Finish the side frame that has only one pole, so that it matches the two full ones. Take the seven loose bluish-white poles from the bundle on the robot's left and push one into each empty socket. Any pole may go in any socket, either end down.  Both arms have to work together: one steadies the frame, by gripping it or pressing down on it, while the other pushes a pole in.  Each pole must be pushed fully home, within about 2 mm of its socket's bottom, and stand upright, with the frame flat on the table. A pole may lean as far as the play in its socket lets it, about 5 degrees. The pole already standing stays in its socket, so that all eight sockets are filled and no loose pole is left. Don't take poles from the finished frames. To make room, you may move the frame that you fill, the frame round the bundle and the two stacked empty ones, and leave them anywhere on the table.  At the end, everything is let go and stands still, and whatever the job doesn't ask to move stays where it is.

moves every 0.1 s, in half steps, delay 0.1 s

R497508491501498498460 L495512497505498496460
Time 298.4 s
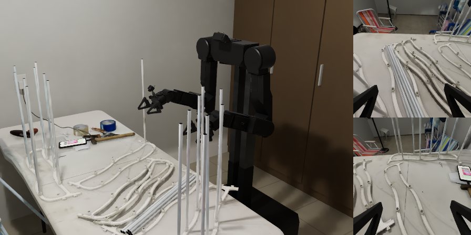C520 R453669733424536447443503582099e542680808 L515671640423538449444497583099e617681696

R494514484504496498460 L490520493509496489460
R486536467510492492460 L480536484517490482460
R480544448512488489477 L469546482521488480460
R482530459509492494493 L471534493515492488471
R482534462509492494500 L477538492514492486486
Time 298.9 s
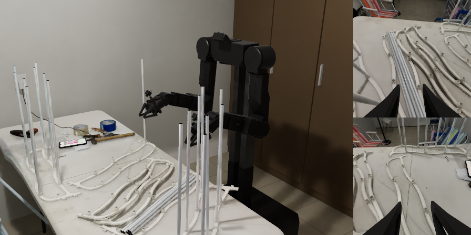C520 R451676727429544445439502580042e538680805 L512677637431552450438494578027e610681694

R482546454513488492500 L479550488521490480500
R480540455513490492500 L472538488517492485500
R477538458513492492500 L472536488516490484500
R480546455513490492500 L477548487521488480500e453492473
R482540459510490492500 L474542492518492483500e460492471
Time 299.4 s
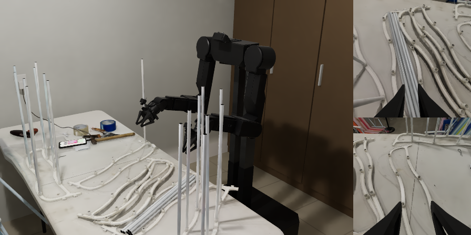C520 R448686717437554444433500575042e530680800 L508688633446569453430493571019e600680691

R482542459511490491500 L471538490517496482500
R481548453514488490500 L476548486519492479500
R482540454511490491500 L478542486516492484500
R482540454511492491500 L477542487517490482500
R483548450512490489500 L478552490522488478500
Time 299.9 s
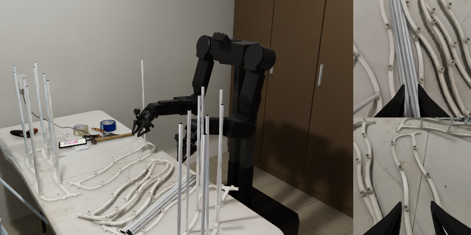C520 R444697708447565445428499569042e520677793 L503697630460583461424494565019e589677684

R486540452511490491500 L474542492517492482500e453480469
R487540451509490489500 L475540491517492482500e452476463
R487550448512488486500 L478552490521492476500
R488544453511490488500 L483544486518492481500
R487540458508492491500 L487544484514494483500
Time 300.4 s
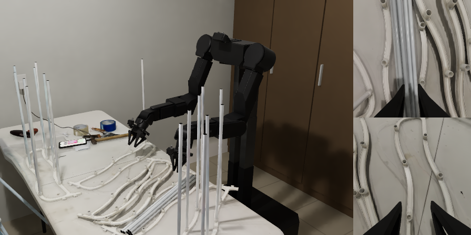C520 R439708698458575448422499562042e510673784 L498708627478594473418497557019e577672678

R494544462507492493500 L498554484514492483500
R496536471507494493500 L501548491513494487500
R499526483505496496500 L506536494509496494500
R499520490 L512532496
R501520491 L514532497
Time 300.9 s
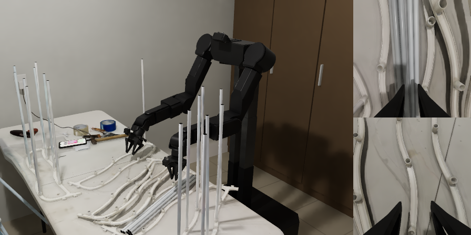C520 R438716693464579450420501559042e504669778 L497717625487597480416499554019e570668673

R501512488 L510526499e509498489
R499508487 L512524501e509500489
R499506487 L516520494496502495500
R499510490 L516518494
R501512491 L518522498
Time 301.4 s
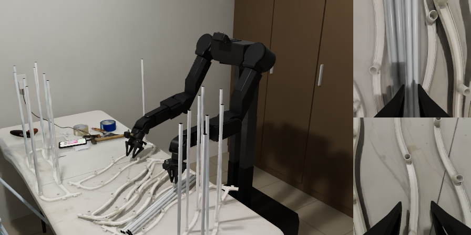C520 R438721693464579450420502559042e503668777 L497721625486597482416498554019e570668673

R499506490 L517520499
R499502490 L519520501
R498500489 L516520501
R498498489 L516518501
R501496488 L516516501
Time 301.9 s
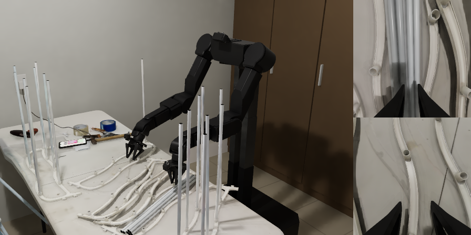C520 R438724693465579450420502560042e503668777 L497722625486597481416498554019e571668673

R499492487 L516514501
R498492489 L514514500
R498492489 L514514500
R499492490 L513510499
R499494490 L509504497
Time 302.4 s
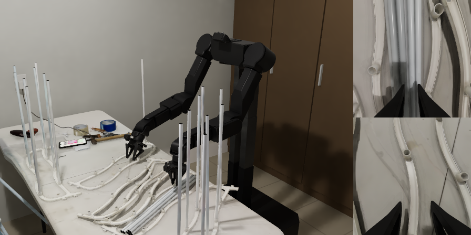C520 R438724693465579450419501559042e502668776 L498724626487597481416499554019e571668673

R499496494 L504500498
hold
hold
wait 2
R500510500 L504506498
R499520497502498501500 L508512498
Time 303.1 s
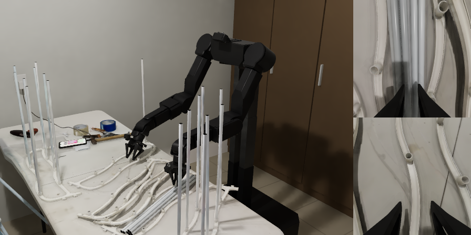C520 R438723692464579450419501559042e502668776 L499724625487597481416500554019e572668673

R503528499 L512518501
R503526499 L512522503
R503520502 L509518504
R502516501 L507516504
R501514498 L506516506
